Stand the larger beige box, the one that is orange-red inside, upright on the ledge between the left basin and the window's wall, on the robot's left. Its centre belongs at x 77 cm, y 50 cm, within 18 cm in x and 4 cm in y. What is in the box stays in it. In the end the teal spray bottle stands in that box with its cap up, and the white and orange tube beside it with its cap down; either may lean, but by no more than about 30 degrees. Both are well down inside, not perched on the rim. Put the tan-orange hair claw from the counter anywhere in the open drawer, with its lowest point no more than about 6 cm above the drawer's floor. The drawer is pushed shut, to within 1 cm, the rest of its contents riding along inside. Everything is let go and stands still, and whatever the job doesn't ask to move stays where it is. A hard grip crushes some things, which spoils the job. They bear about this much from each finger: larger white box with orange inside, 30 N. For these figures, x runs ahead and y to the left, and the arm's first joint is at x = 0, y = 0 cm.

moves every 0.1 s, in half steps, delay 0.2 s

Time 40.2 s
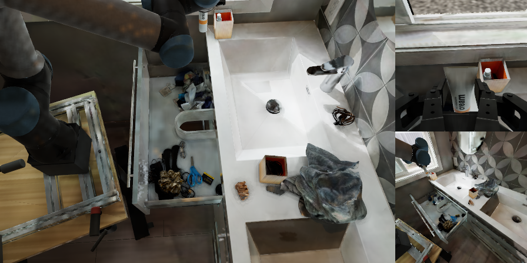C563 R507642446499568574600500501034

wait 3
R511500512
R520498522503500500490
R544496552508500500490
R562494574511498501490
R584492602514498501490
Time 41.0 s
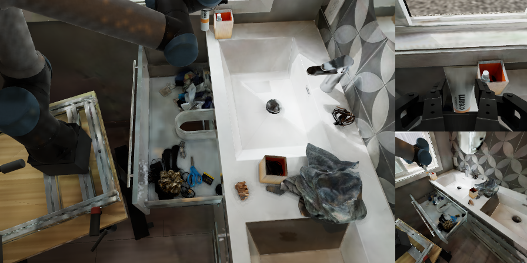C563 R512642452499565576600501501034

R593490610514498501490
R583500606511498501490
R567512591508498500490
R538532560
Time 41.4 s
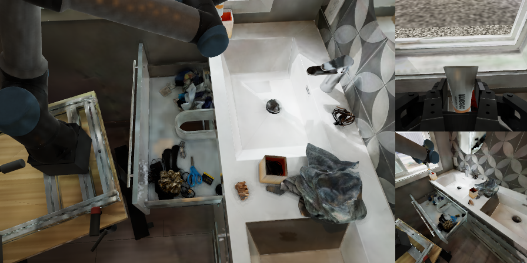C563 R527641469498559580600501502034

R521544535
R506558513
R504566504
R500576500
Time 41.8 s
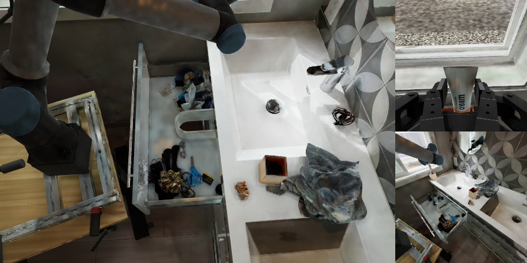C563 R532649477497558582600501503034

R500580500
R500578500
R500574500
R497556500
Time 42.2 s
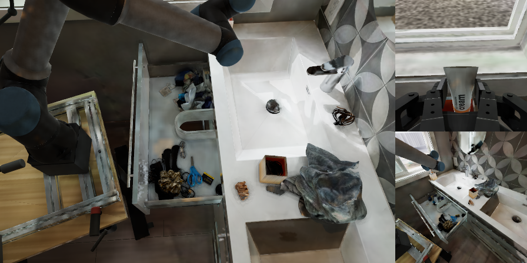C563 R532661477497558582600501503034

R497542500
R497522500
R497512500
R497504500
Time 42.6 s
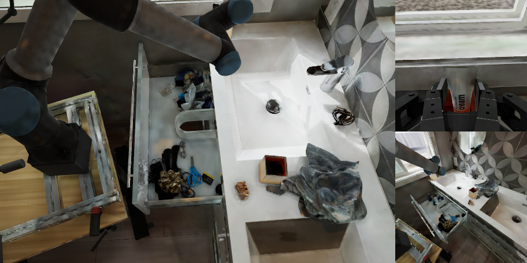C563 R532669477497558582600501503034

R497504500
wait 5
R501500499499500501518
R501500499499500501518
R501498499500500500518
